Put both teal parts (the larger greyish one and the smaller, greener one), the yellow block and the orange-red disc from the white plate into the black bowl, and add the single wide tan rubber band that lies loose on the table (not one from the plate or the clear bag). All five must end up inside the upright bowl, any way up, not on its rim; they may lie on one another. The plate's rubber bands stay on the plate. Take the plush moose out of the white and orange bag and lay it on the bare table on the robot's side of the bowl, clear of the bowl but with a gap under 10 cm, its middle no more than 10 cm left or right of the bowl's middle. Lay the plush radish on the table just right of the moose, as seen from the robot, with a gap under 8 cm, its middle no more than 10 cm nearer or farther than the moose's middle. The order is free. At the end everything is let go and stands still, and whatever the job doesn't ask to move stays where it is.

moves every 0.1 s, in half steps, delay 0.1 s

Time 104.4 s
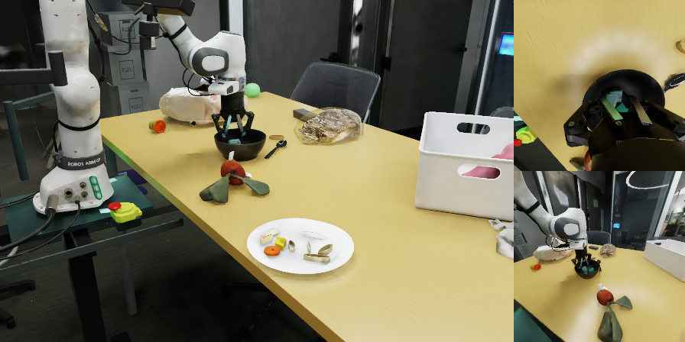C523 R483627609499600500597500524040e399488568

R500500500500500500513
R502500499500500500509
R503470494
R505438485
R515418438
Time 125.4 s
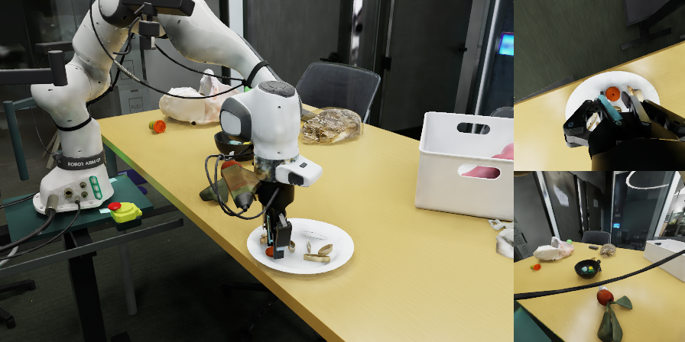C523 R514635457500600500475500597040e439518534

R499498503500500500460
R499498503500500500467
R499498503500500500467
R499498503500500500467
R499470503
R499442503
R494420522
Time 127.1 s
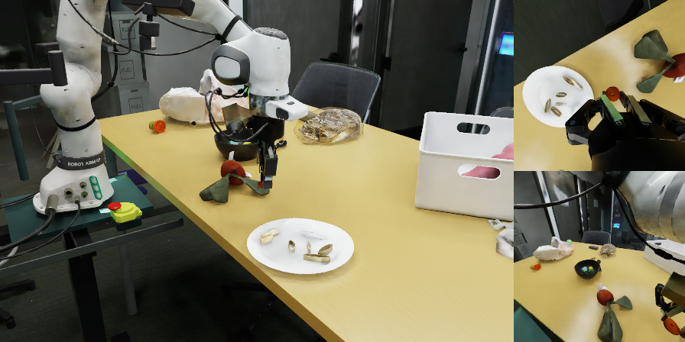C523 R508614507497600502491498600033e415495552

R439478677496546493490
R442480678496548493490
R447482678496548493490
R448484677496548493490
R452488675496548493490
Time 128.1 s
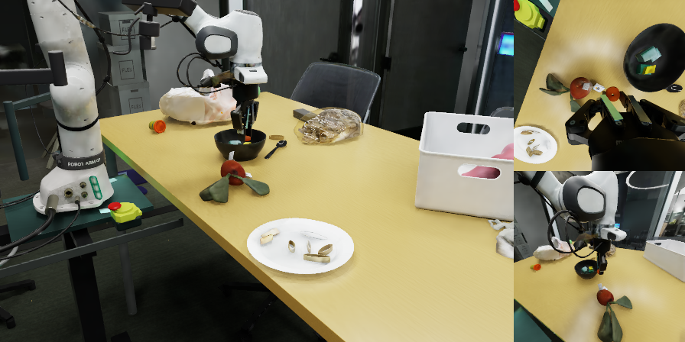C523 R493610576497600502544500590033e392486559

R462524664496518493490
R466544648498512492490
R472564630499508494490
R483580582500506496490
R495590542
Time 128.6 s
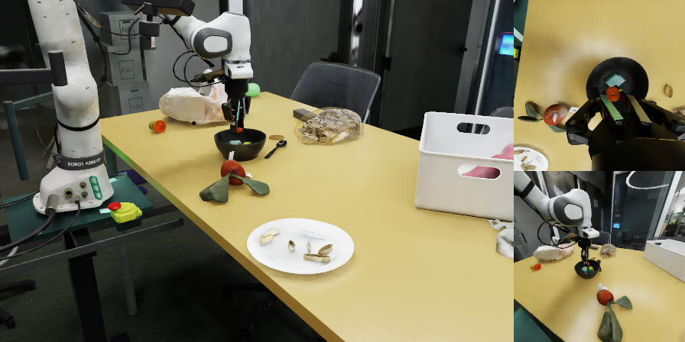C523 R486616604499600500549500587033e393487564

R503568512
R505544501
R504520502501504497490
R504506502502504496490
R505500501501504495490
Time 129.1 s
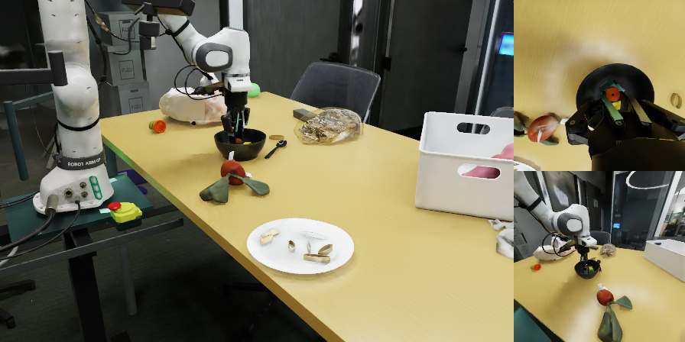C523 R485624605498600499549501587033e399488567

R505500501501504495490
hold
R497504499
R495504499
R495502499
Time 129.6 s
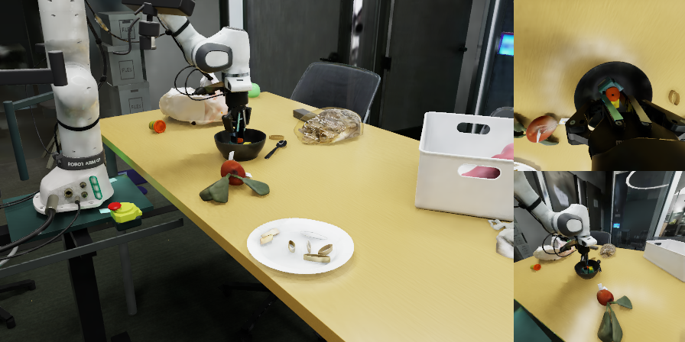C523 R486624605500600500551500586033e399488567

R496500500
hold
hold
hold
R501498497
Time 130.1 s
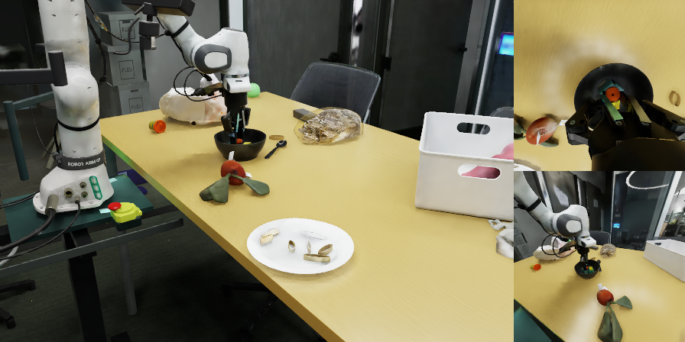C523 R486624605501600500551500586033e399488567

R500498496
hold
hold
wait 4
R500500500501502502517
R500500500501502502517
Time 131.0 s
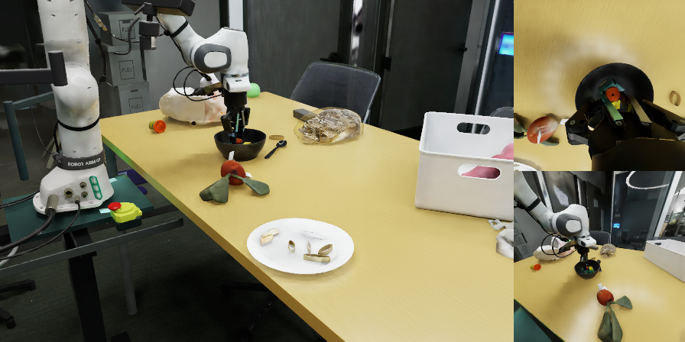C523 R486624605501600500550500586033e399488567

R500498500501500502517
R501498502501500502511
R508472509
R514446520
R545436557501490502500
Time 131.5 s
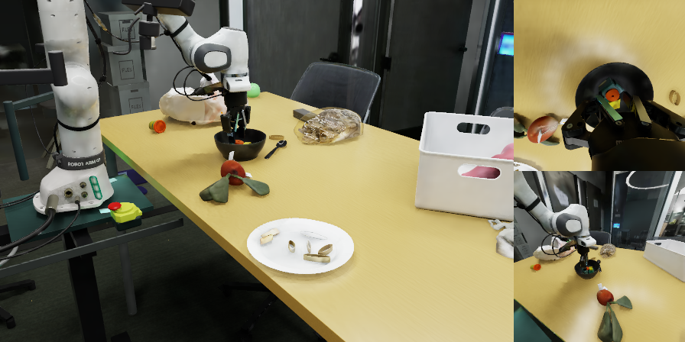C523 R487622605501600500551499586049e399488568

R572434595499478503500
R596454627498460504500
R611478646497446506500
R623512650497438506500
R630536651496436509500
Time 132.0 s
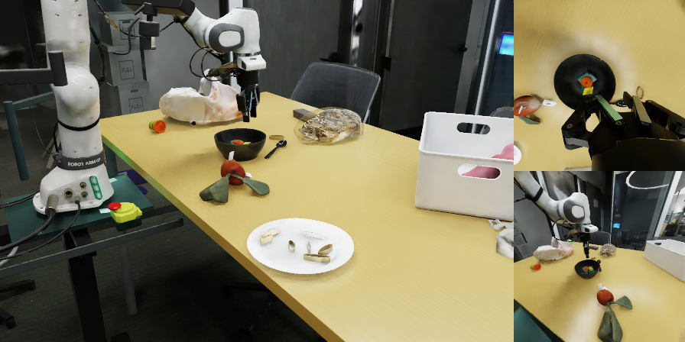C523 R500610624504600501531497595049e405491573

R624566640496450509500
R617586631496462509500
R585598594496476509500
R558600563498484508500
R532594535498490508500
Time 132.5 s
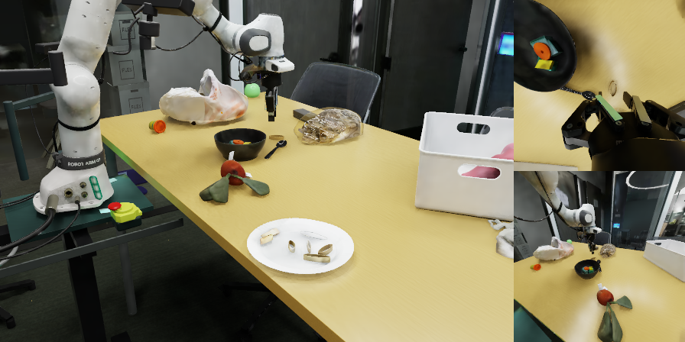C523 R517621644502600500511499599049e422503585

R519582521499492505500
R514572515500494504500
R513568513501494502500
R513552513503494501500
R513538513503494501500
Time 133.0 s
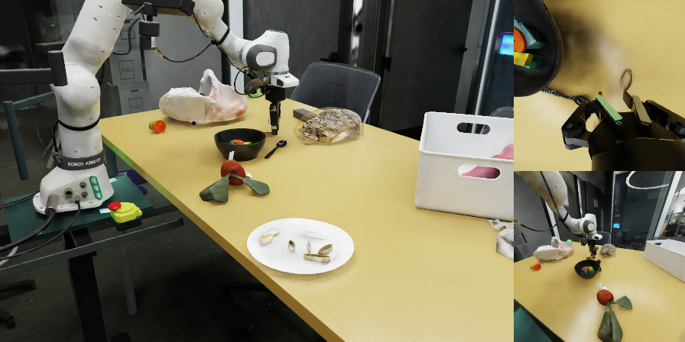C523 R518632645500600499510501599049e428510589

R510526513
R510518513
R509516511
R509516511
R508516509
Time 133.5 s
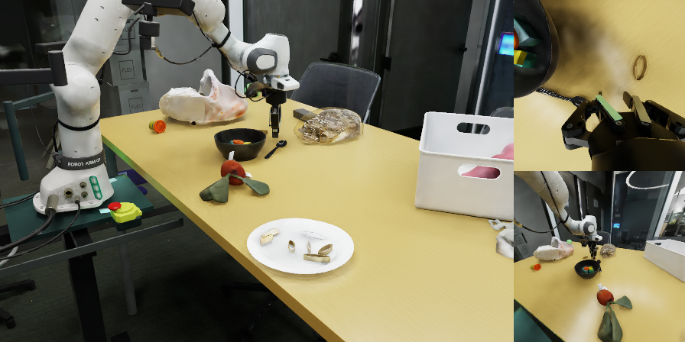C523 R519633645500600499509501600049e429511590

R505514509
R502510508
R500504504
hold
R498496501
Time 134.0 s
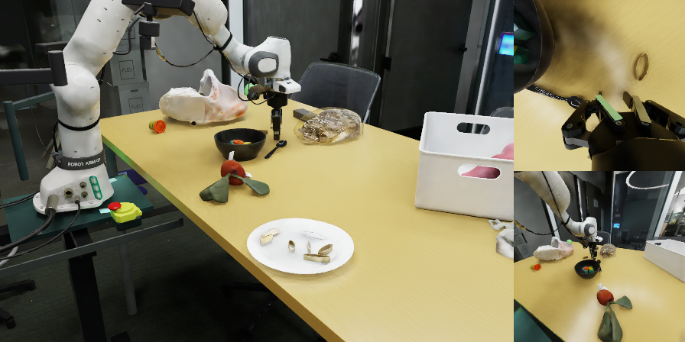C523 R520636646500600500507500600049e431513591

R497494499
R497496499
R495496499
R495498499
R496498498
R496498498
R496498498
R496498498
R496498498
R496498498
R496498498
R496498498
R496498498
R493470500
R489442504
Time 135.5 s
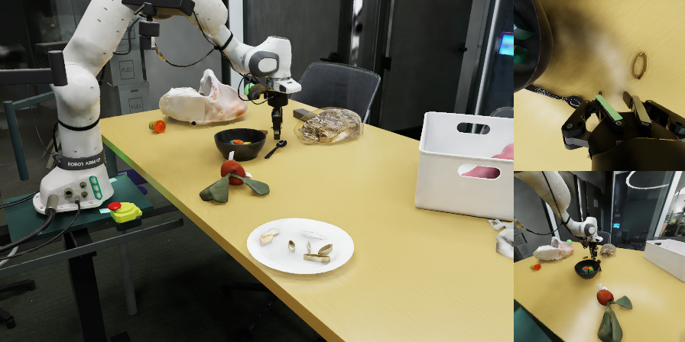C523 R520635647500600501508499600049e430512590

R459420533
R429408560
R408432580
R396464587
R421510558496504500500
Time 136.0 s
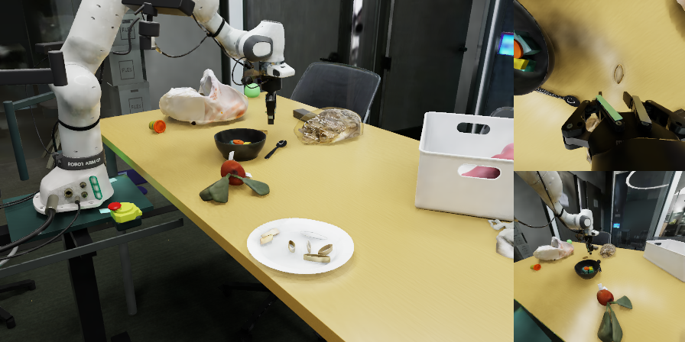C523 R511621658500600502505498600049e425507590

R452546526494506501500
R484564500496506500500
R507570491496506498500
R516572495498506497500
R518570499499504494500
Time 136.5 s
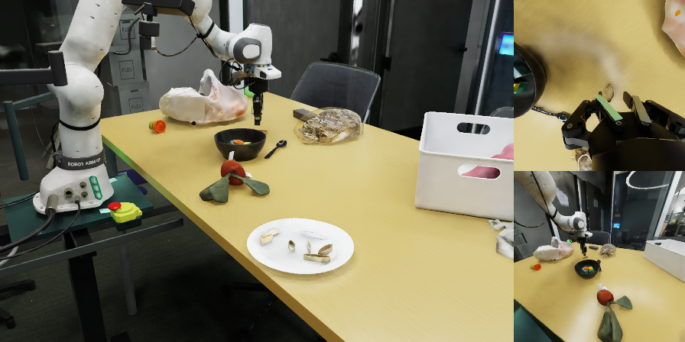C523 R502629661498600501506500600049e422507593

R518552503499504494500
R518534503499504494500
R517518502497504495500
R517510502497504495500
R517508502497504495500
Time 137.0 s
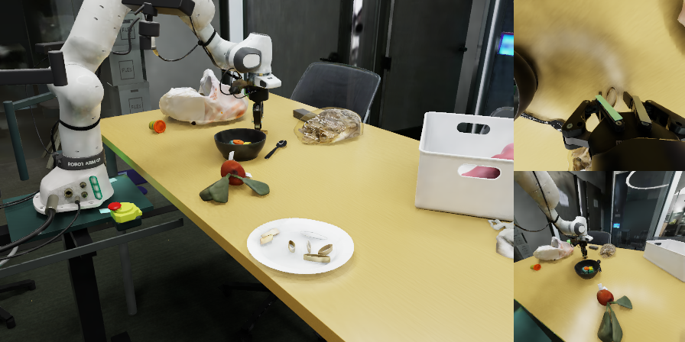C523 R502634661498600501506499600049e424509594

R517508502497504495500
R517508502497504495500
R514508504
R510508506
R506506506
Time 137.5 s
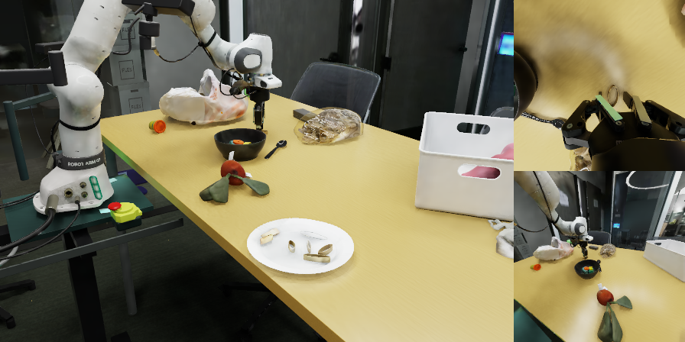C523 R504635661500600500508500600049e425510595

R503502505
hold
hold
hold
hold
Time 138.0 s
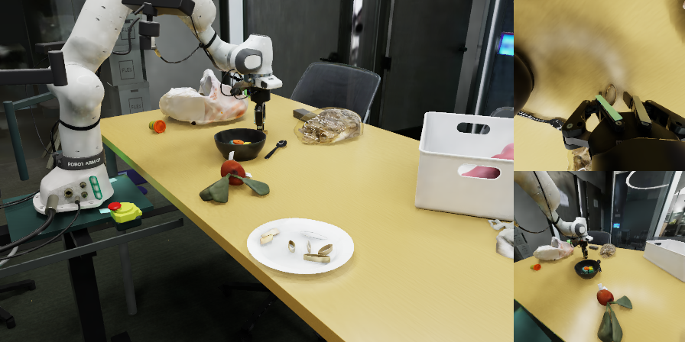C523 R505635662500600500508500600049e425511595

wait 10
R496498498501498502460
R496498498501498502460
R496498498501498502460
R496498498501498502462
R496498498501498502471
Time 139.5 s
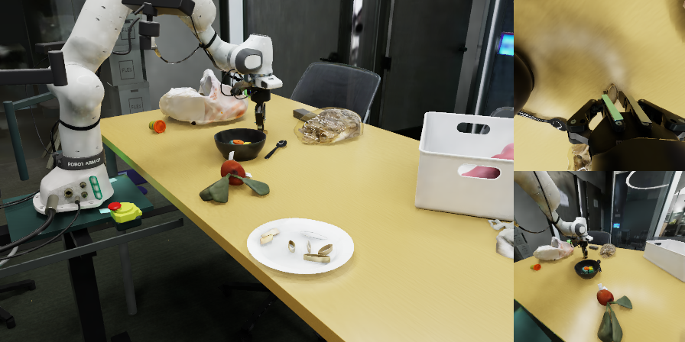C523 R505635662500600500508500600026e425511595

R496498498501498502476
R496498498501500502476
R496498498501500502476
R497498499
R496498500
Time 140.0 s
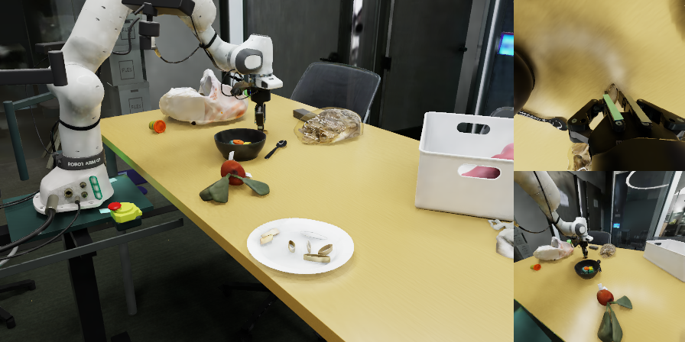C523 R505635661500600499508501600023e425510595

R497498502
R497498502
hold
hold
hold
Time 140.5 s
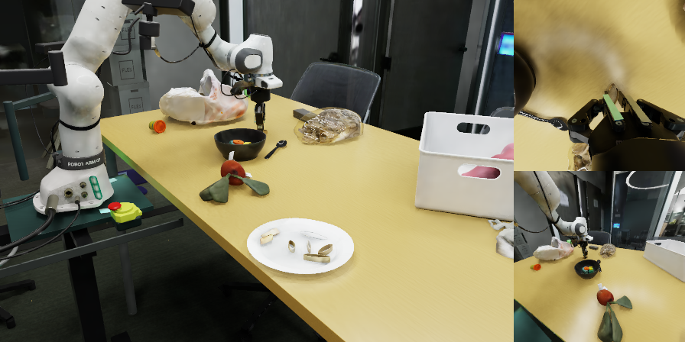C523 R505635661500600500508500600023e425510595

hold
hold
R501472497
R500440496
R494410457500494500490
R487390419500488500490
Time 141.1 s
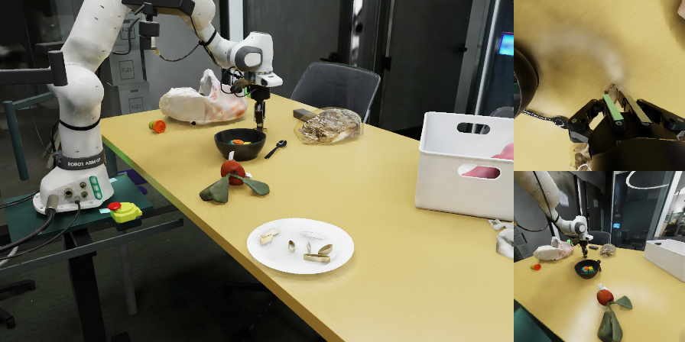C523 R504630660499600500507500600023e422507592

R475398371500464500490
R466412336499442498490
R458434318501420497490
R450452313501408497490
R450470313501408497490
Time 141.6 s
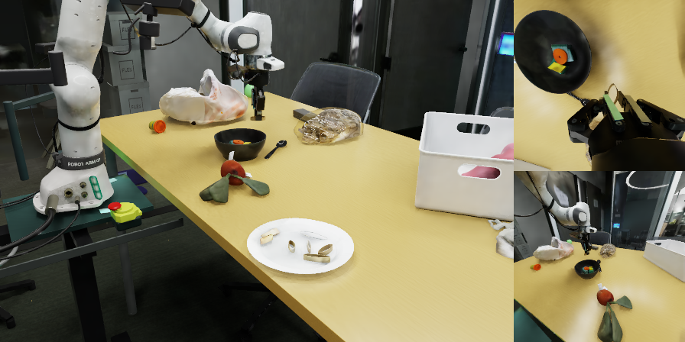C523 R502615637498600499477500597023e413496580

R454482318502410496490
R463512338503436494490
R472536354505460492490
R485556407505480492490
R495568452505490492490
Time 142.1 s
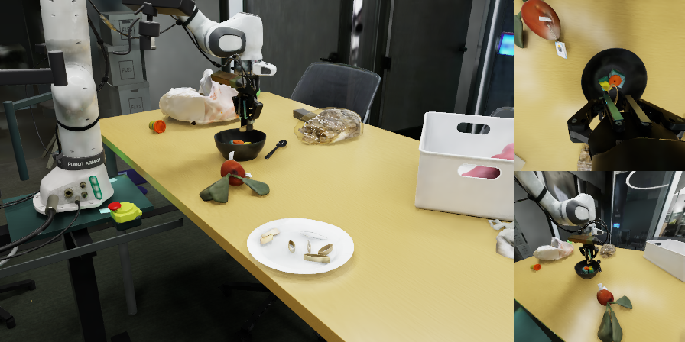C523 R493615603497600498437499578023e401489567

R507548489502494492490
R516528507502496492490
R525512511502498492490
R528504512502498492490
R528502512502500492490
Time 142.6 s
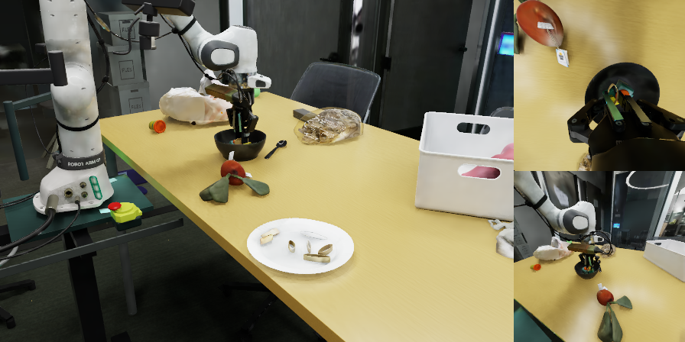C523 R490622598497600499435499576023e401489566

R528502512502500492490
R522504510
R516504507
R511504503
R509502499
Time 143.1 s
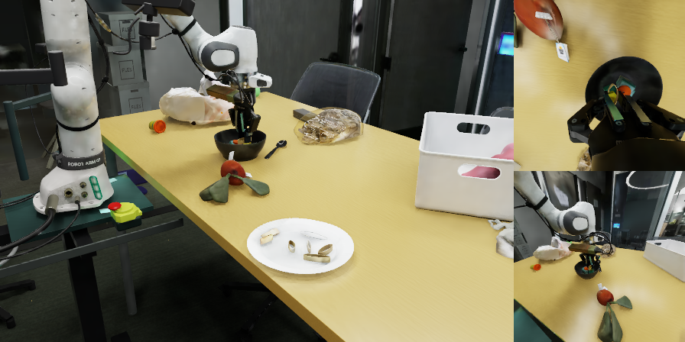C523 R493623600500600500434500575023e401489567

R508498498
R506498499
hold
hold
hold
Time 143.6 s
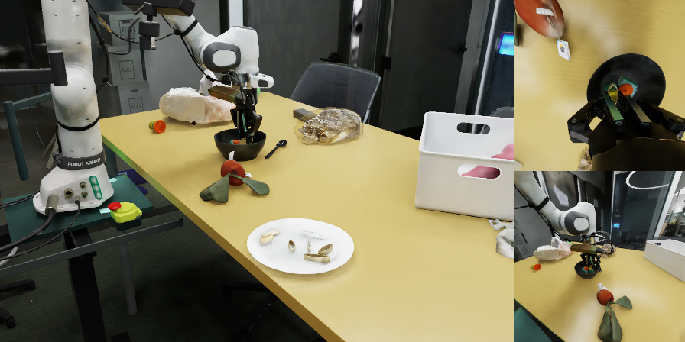C523 R494622600501600500435500576023e402489567

hold
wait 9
R497498499498500501514
R497498499498500501513
R500498500498500501513
R500496500500498500508
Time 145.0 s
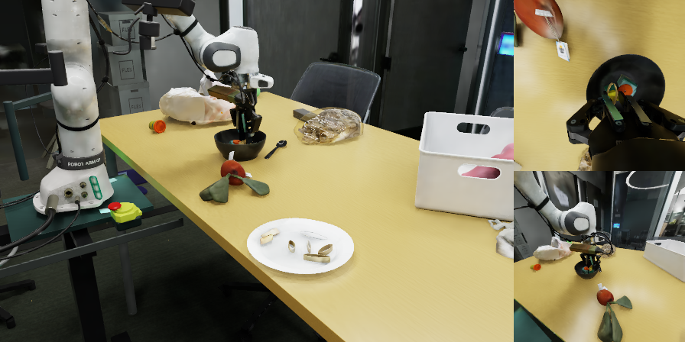C523 R493623600500600500435500576036e402489567

R495470512
R488446523
R467428566
R445416604
R424418635
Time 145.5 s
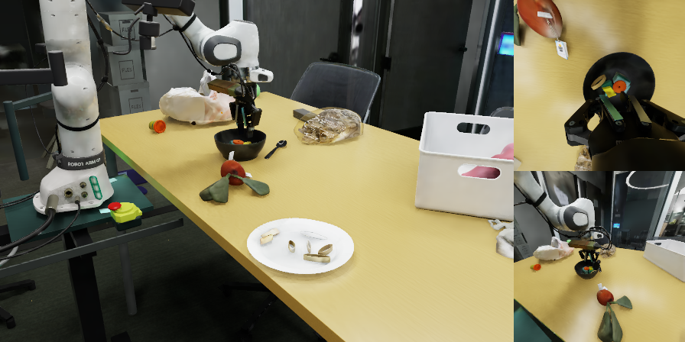C523 R492617605499600500435500576036e399488567

R413424648503500501500
R413432648
R417438646504500502500
R420442647508500505521
R420444652509500507521
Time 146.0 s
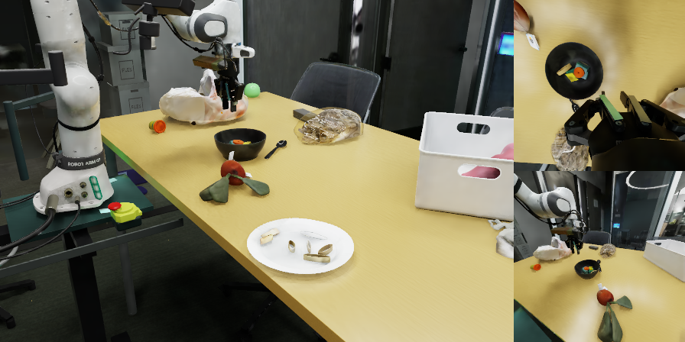C523 R476603636500600500433500575038e391487569

R419446654510500508519
R418448657510500508510
R420452661508500509500
R421458665508500509500
R423462668507500512500
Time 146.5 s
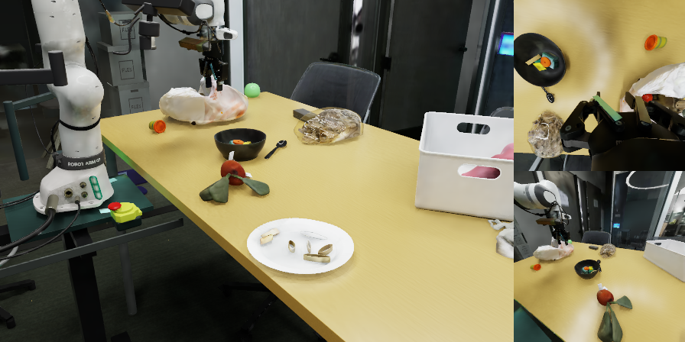C523 R460592663499600503433497574057e390487573

R424464670507500512500
R423466673507500512500
R423466673507500512500
R424468675507500512500
R426470674506500510500
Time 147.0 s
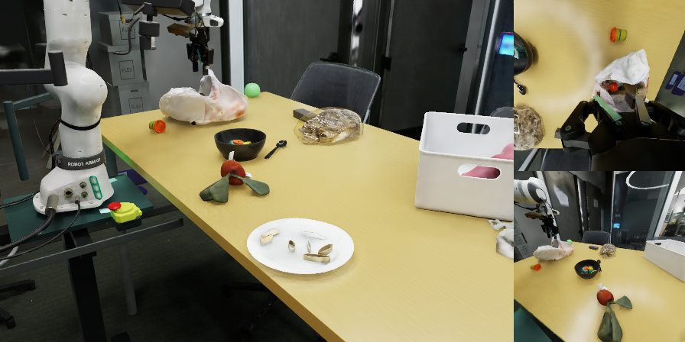C523 R444583693495600507432491573057e395491584

R429474672503500510500
R432478672501500506500
R441492653501500506500
R454506634
R475512591
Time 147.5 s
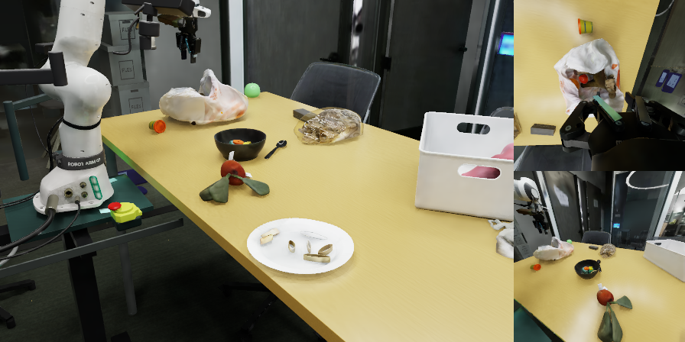C523 R430578720494599509433489573057e400498598

R493512555
R504508530
R505502516
R502500511
R500500507
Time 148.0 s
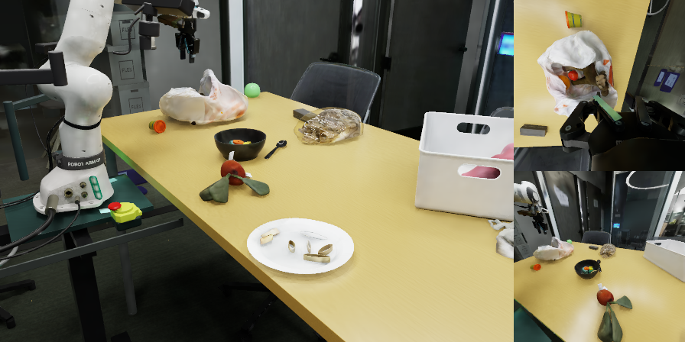C523 R429579726493599509433488573057e403503604

R499504505
R498504504
R498504504
hold
hold
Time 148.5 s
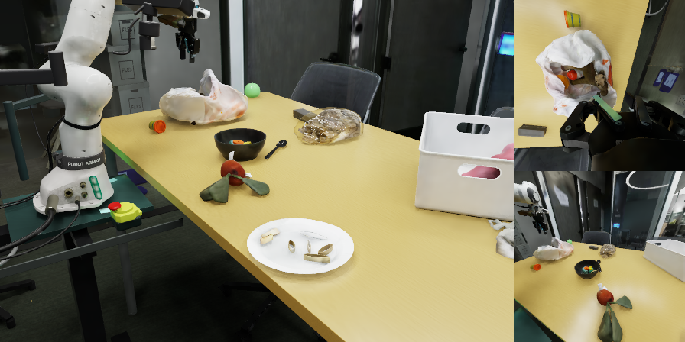C523 R429580727492599509433488573057e403504605

hold
hold
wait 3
R499534487500496500500
R499570475500494500500
R500608472500494500500
